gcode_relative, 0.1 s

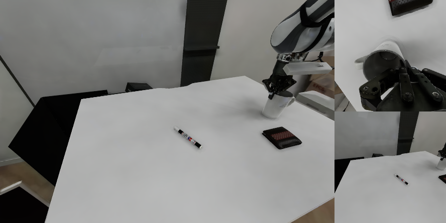R 608 -270 108, -3 -7 -100, 39 92 -8, 6. Camera 284 389 427, 73 -30 -61, -37 -93 2

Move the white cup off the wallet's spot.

G91 G1 X0.0 Y0.0 Z0.0 A0.0 B0.0 C0.0 S0.2
